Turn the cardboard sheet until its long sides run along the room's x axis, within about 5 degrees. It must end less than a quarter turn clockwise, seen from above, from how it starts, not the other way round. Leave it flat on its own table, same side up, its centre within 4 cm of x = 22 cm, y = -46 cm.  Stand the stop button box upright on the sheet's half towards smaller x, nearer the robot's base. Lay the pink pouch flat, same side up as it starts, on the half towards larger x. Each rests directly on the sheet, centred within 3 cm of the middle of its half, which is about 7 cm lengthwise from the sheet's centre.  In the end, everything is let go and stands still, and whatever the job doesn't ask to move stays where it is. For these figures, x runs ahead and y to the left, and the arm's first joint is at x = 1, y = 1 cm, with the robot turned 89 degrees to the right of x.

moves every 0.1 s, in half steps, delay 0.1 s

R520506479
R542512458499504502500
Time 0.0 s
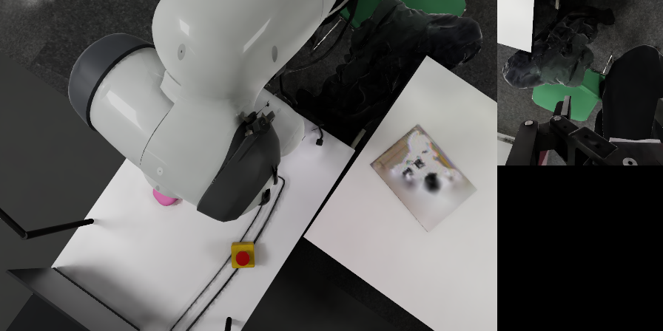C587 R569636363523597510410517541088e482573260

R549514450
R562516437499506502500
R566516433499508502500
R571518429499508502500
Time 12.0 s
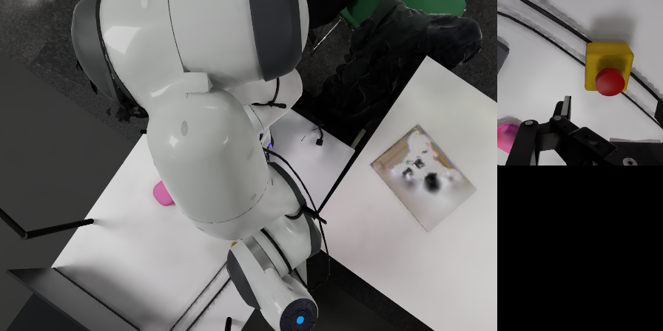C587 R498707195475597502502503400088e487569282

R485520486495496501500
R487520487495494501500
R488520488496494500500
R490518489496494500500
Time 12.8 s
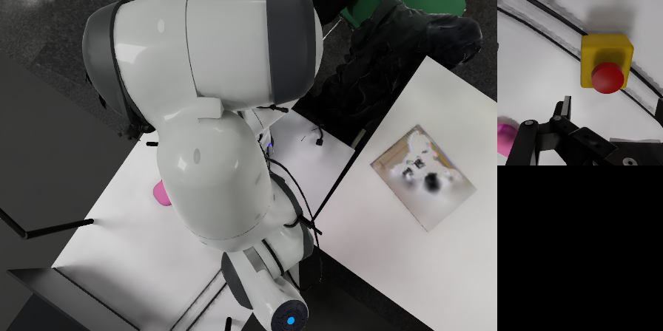C587 R495710193473596502501503400088e489569278

R503504495494494499500
R503506499497496498500
R502506504
R503506507
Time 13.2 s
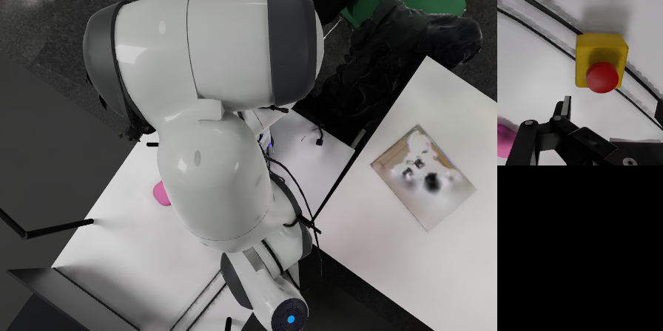C587 R495710192474596500503500400088e489569277

R503504507
R501502505
hold
hold
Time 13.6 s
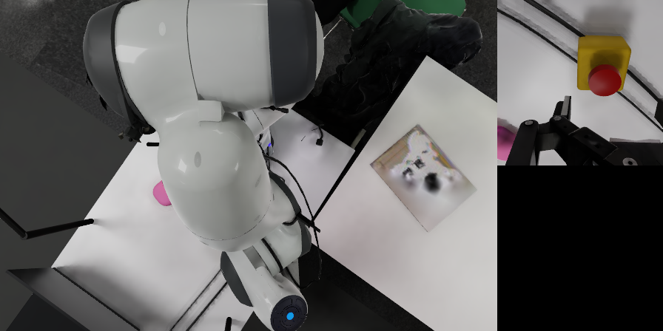C587 R495711193474597500504501400088e489569277

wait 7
R505526503501500491500
R510556506499502483500
R508558510500502484500
R505570510503502490500
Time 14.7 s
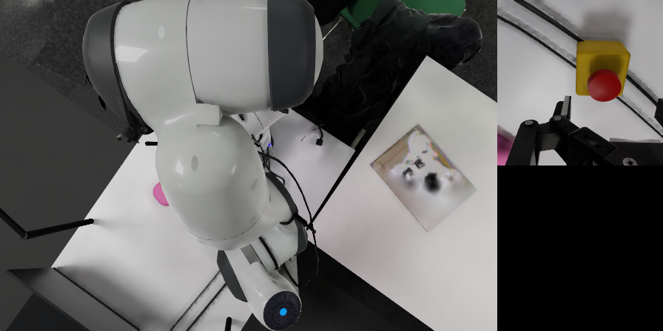C587 R496713193479598498504499400088e490569276

R505570503505502496500
R505570499
R504568498
R502558497
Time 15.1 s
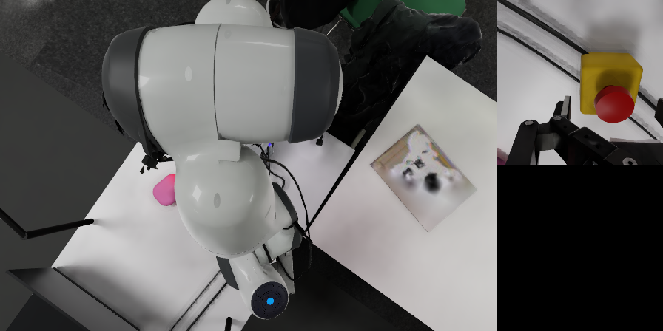C587 R496722194484599498503499400088e495570268

R502550497
R502540497
R503534495
R506532494
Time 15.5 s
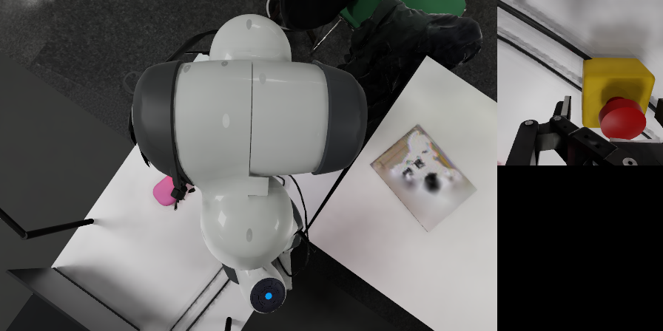C587 R496728195484599499503499400088e501571262

R507532492
R507532492
R504528493
R502522492
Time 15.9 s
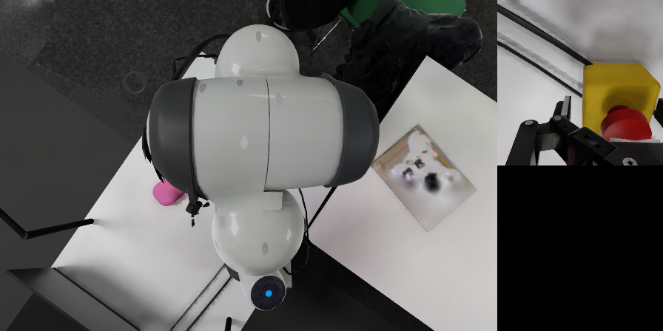C587 R496731195484599499503499400088e504572259

R501516491
R501512491
R502510489
R502508489
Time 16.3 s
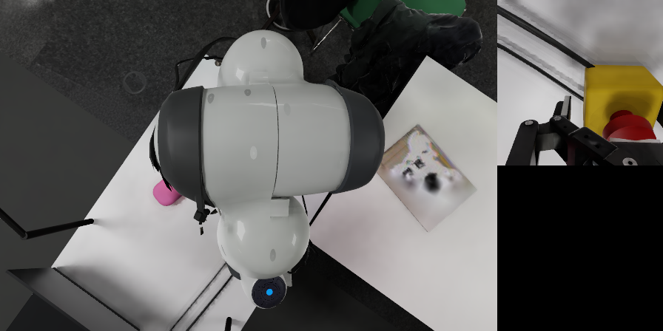C587 R496732195483599499503500400088e505573257

R501508491
R499508495
R498506499
hold
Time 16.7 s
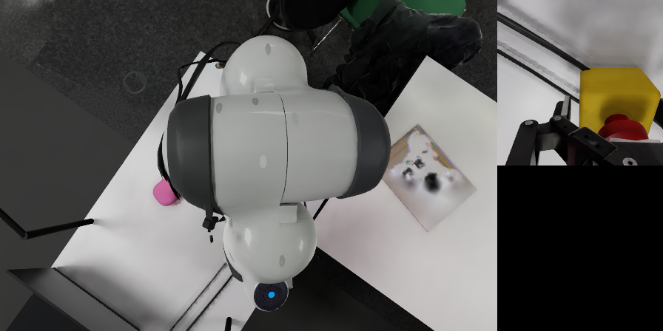C587 R497733194482598500503500400088e507574255

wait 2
R502496501
R502496501
R502496501
R502496501
R502496501
R502496501
R502496501499500497460
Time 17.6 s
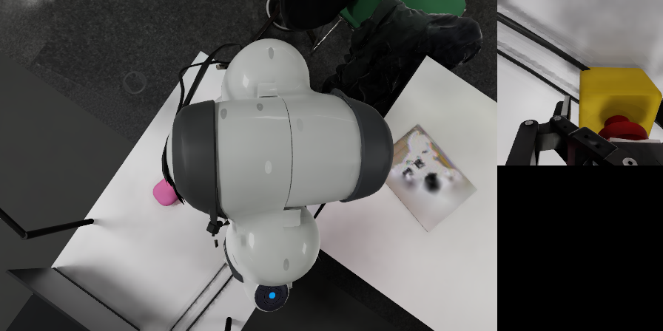C587 R496733194482598500503501400088e507574255

R502496501499500497460
R501496503499500497460
R501498503500500500460
R501500505500500500460
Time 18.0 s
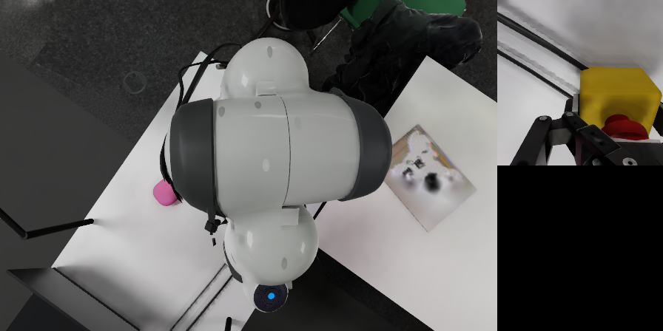C587 R496733193482598500503500400071e507574255

R501500505500500500460
R502500504500500500460
hold
hold
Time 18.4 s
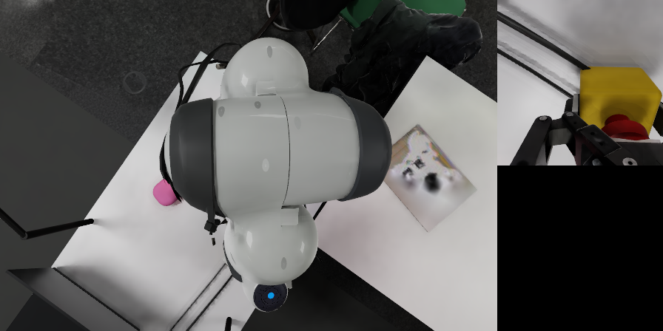C587 R496733194483598500503500400071e506574256

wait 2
R502478501
R502458501
R502424501
R503396502
R537384516499496497490
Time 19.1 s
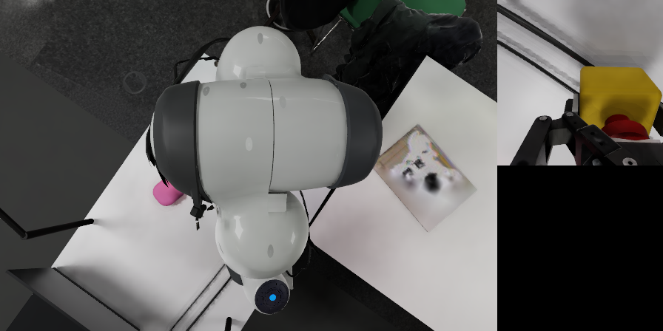C587 R496727194481598500504501400071e501571263

R570382528499488497490
R591416539498480496490
R600450547499476497490
R598480550500476500490
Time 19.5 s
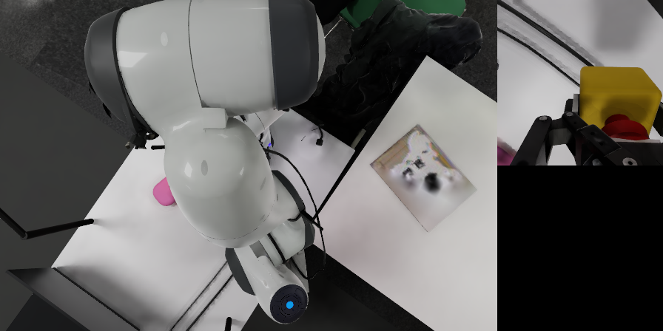C587 R507713197484599497514500401071e489569278

R568496539501482503490
R566502533500480504490
R568504530500478504490
R581502533501474503490
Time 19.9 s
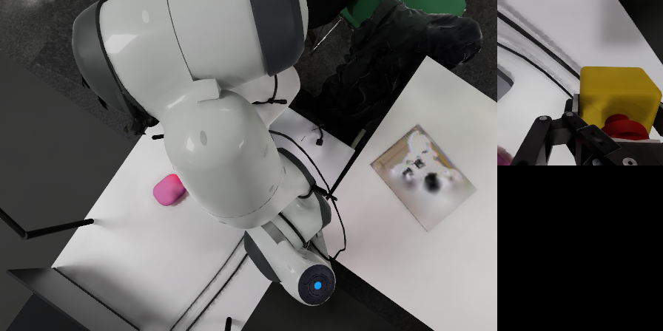C587 R518712203484599496525500403071e487569282

R566502526501480503490
R571502526499478502490
R576502529499476502490
R587502534500472500490
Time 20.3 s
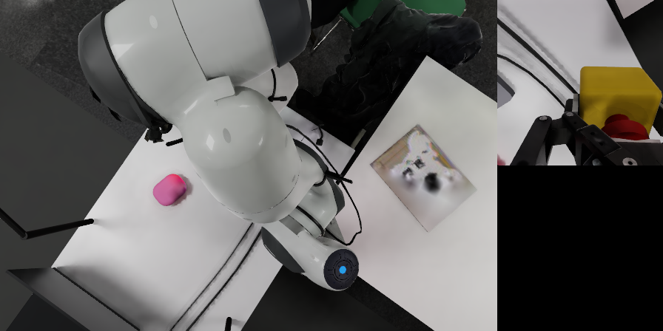C587 R528712208484598493538500408071e488568281

R571502526500478500490
R574504528501478498490
R580506530501476498490
R591508534503472499490
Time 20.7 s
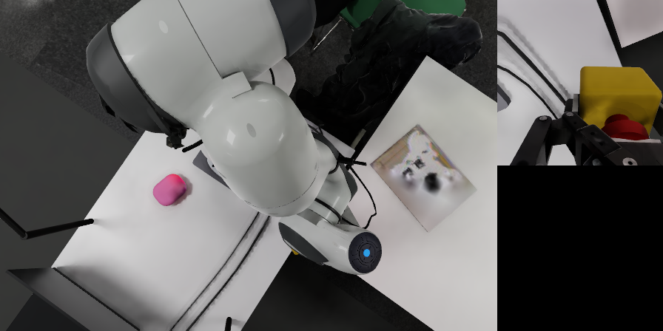C587 R538712212484598490550499414071e489568281

R599510537503466499490
R602512536503464499490e548498471
R596512530503464499490
R598514527503464502490
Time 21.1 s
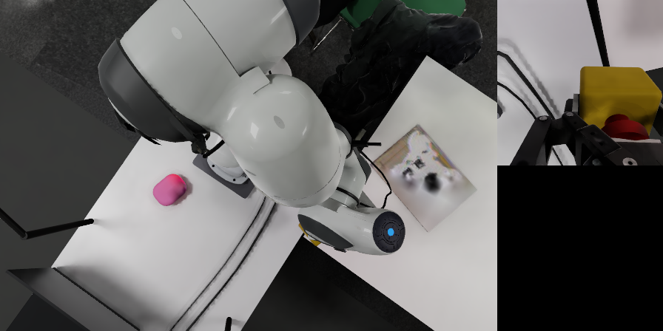C587 R551712219487598488565499424071e492568280

R599514522503462502490
R596514519502464501490
R600516521501464503490
R603516523501462503490
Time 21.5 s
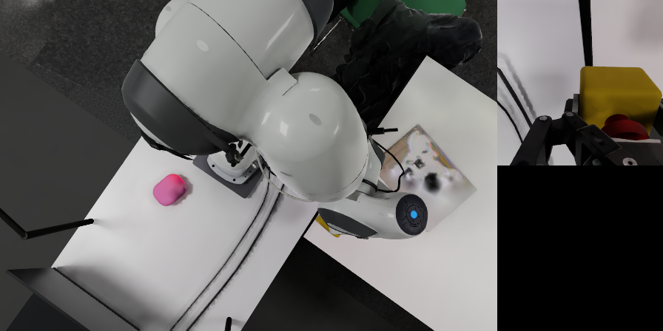C587 R563712224490599486578499437071e497568278

R599516522502464504490
R600518523502464504490
R602520524501462503490
R599520522501464503490
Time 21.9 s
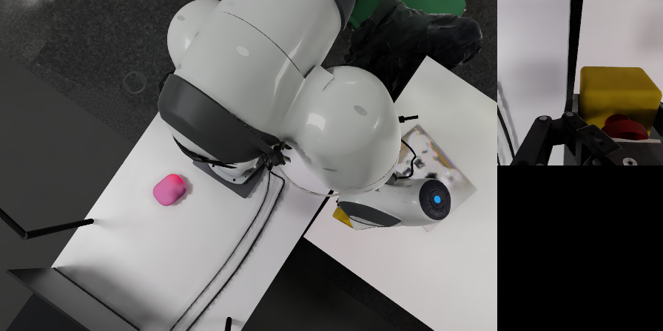C587 R576712229493598484588499453071e504568277

R601522526501464503490
R604524528501462503490
R601524526501464503490
R603526527501464503490
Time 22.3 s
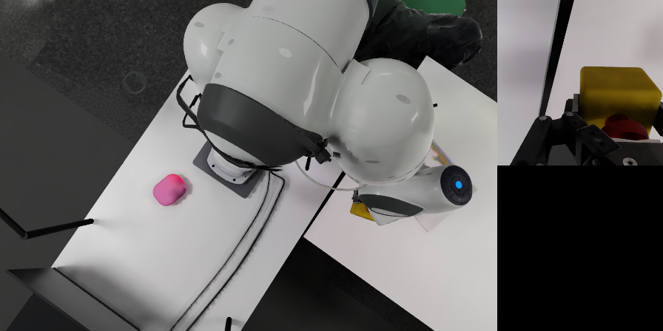C587 R588712234496598483595499470071e511569277

R606528529501462503490
R603528527501464503490
R605530531502464504490
R609532533502462504490
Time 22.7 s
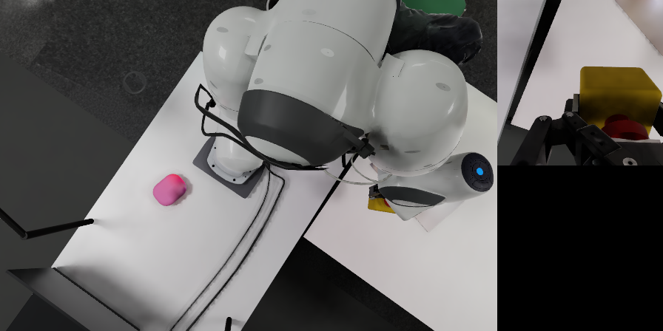C587 R600713239499598482599499488071e519571278

R605532531502464501490
R608532535502464501490
R609534536501464503490
R608534538501464503490
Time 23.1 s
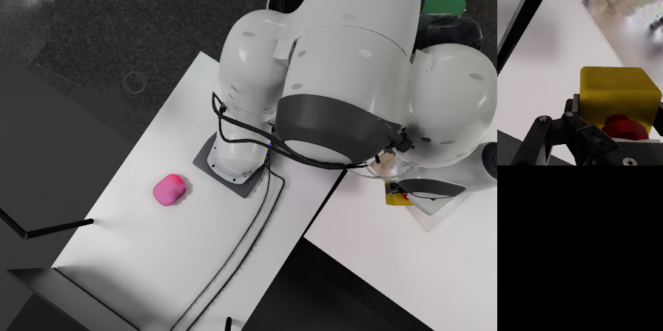C587 R613713244502598482600499506071e527573278

R610536539501464503490
R612538540502464504490
R613538541502462504490
R585536530502474504490
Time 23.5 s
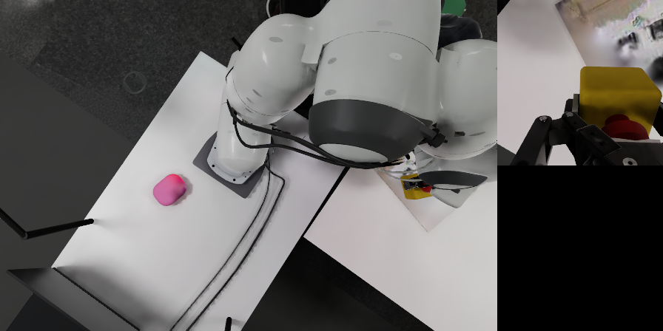C587 R626714249506598482597499524071e535576279

R585538530502474504490
R585538533501474505490
R597538540501470505490e579550513
R581536535503476507490
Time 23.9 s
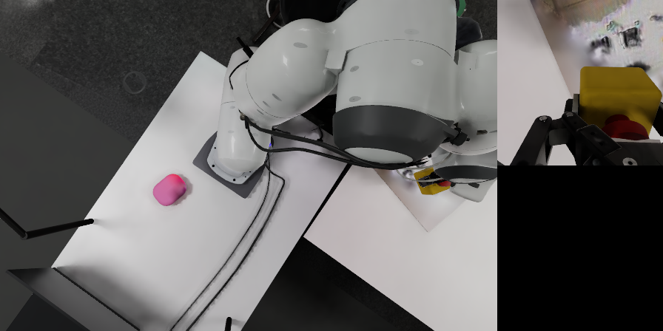C587 R637715253509598483593498537071e541580279

R585538537503476507490
R588540537501474505490
R597540540501470505490
R580540537503478507490
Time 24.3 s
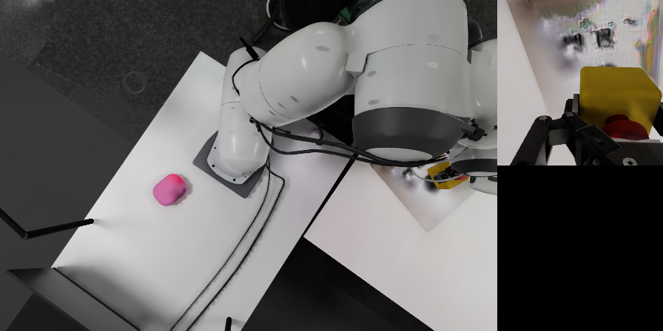C587 R648716257511598484587498549071e547584280

R584542539502478508490
R587544541502478508490
R599544546503474507490
R581544540503480507490
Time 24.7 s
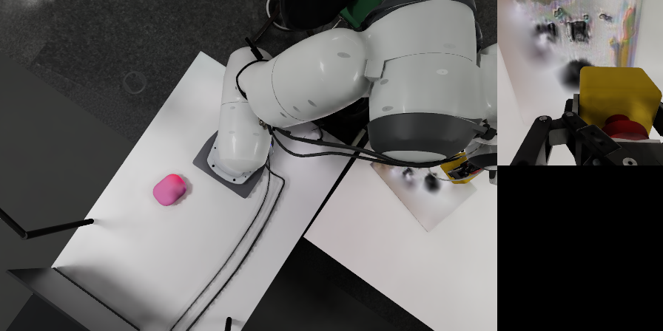C587 R659716262512598485581499559071e553589280

R583548541503486507490
R587552541503492507490
R596554546503494507490
R580554542503496507490
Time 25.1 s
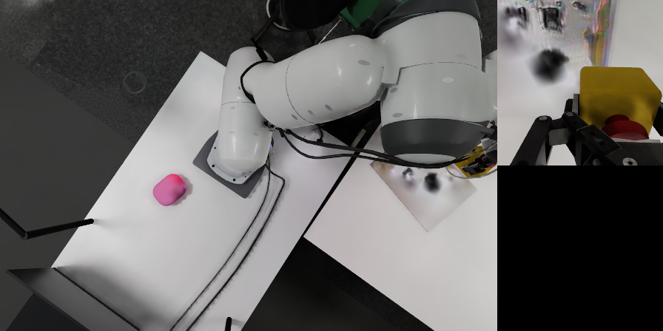C587 R669718266513598485577499563071e559595281

R568574539503498507490
R553588532503498507490
R543596526504500505490
R537594525504500505490
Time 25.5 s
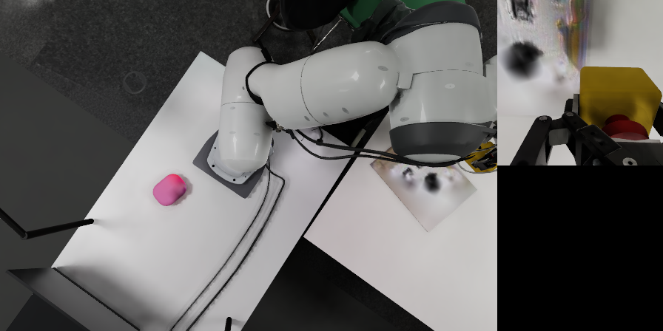C587 R677723269513598485577500564071e565602281

R532582524
R526574523e538562518
R519566523
R514562520
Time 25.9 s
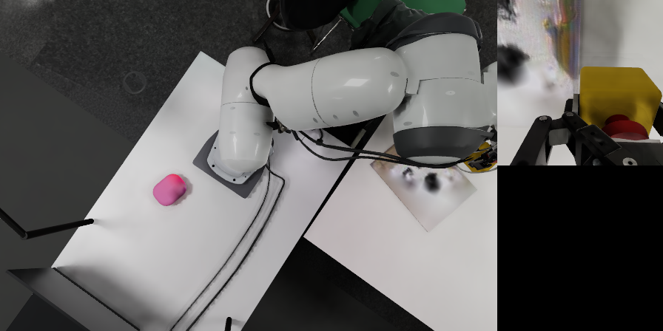C587 R679729270512598487577500564071e569607282

R513560517
R512560514
R512560512
R512558512
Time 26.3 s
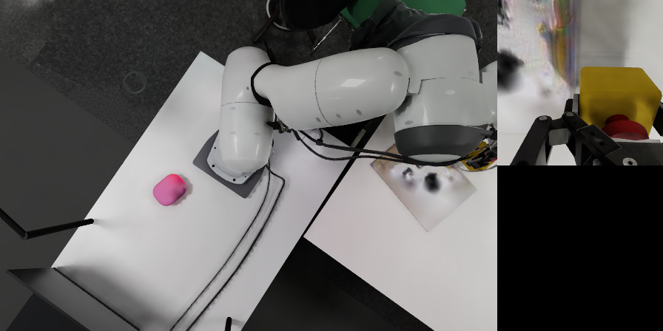C587 R679732270511598487577500564071e570609282

R512552512
R511548513
R511542513
R511540513
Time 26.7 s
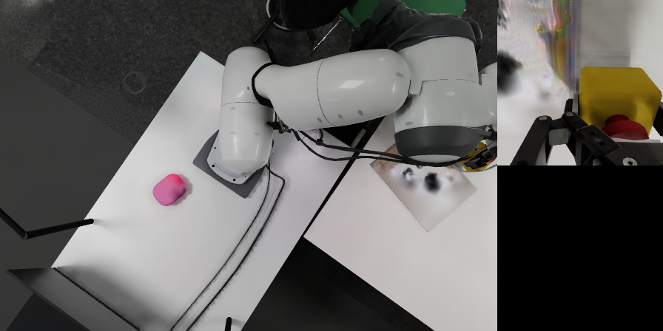C587 R680733270511598487577500564071e571610282

R511540513
R511542513
R509538512
R506530509
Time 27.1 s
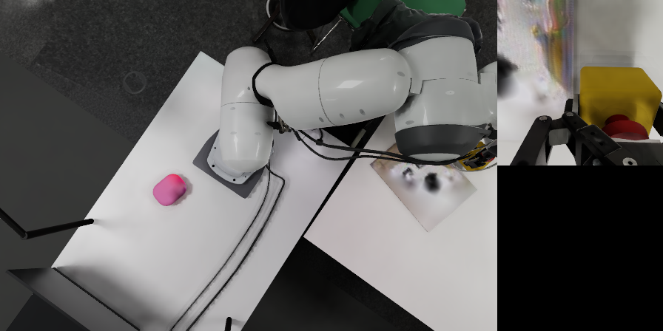C587 R680736272511599487577500564071e572612283

R505516503500500500514
R504504498
R497504498
R495504497499500502496
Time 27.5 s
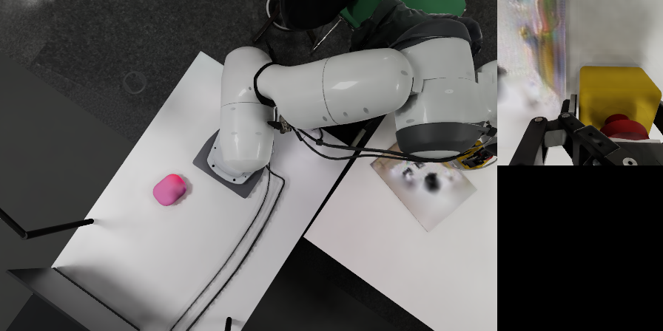C587 R682738272511598487577500564085e573614284

R494502499499500502488
R496500500499500502490
R496500500
R496498500
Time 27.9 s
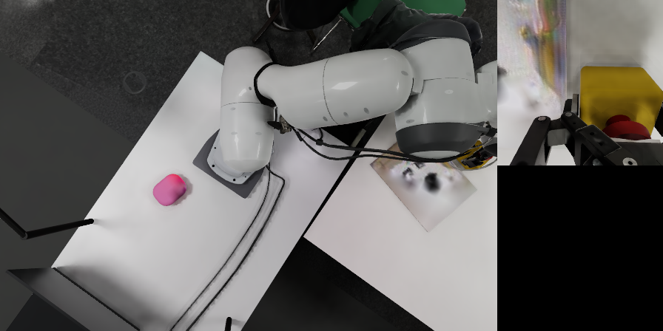C587 R681739272511598487577500564074e573615284

R496498500
R496498500
R496498500
R496498500
R496498500
R496500500
R496498500
R496498500
R496498500
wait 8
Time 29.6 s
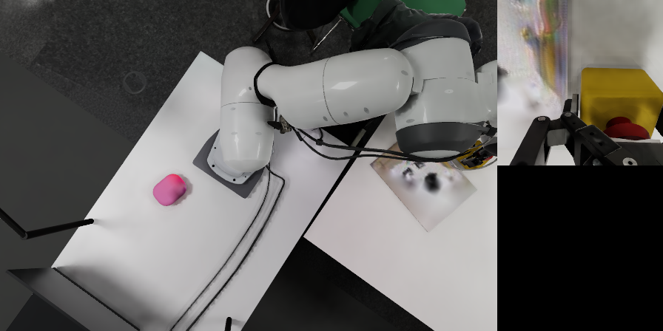C587 R681739272511598486576501564074e573614284

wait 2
R487498490
R476498481500498500500
R461500467500502500500
R452500459501504498500
R462500466
R463500468504506498500
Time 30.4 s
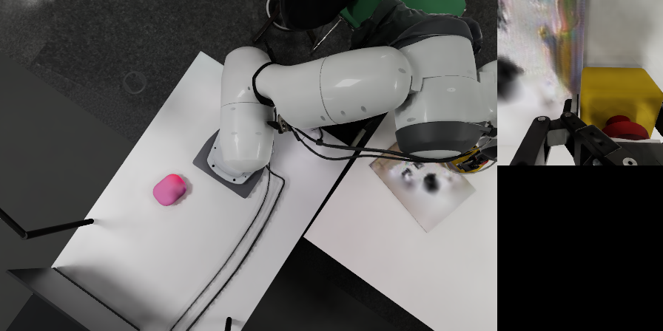C587 R676738267509598485578503563074e571611283

R465500472505506496500
R468500476503506495500
R471502478503506495500
R479502485502504497500
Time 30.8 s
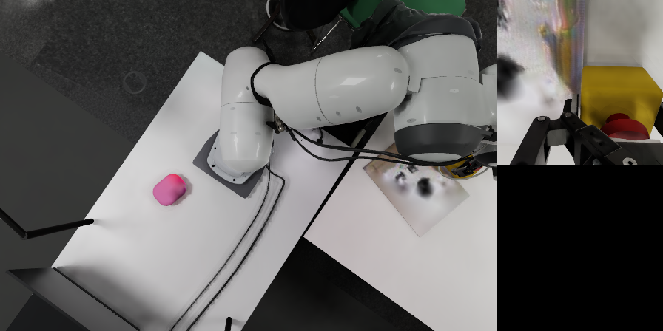C587 R672738263509598485579502561074e569608282

R481502489504504498500
R486504489503504495500
R485504486503504495500
R483504485503506495500
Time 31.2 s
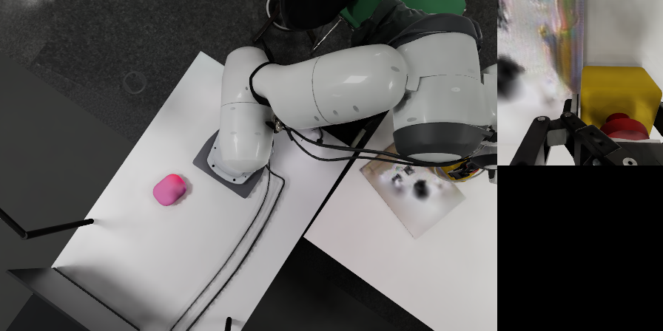C587 R669738262508598485580503560074e568606282

R483504485505506496500
R488504488505504496500
R494504491503502495500
R498504496
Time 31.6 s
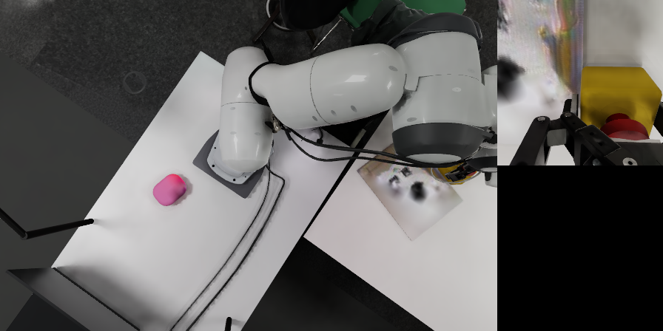C587 R667738260508598484581503558074e568605281

R498504499
R500504500
R501504498
R501504498
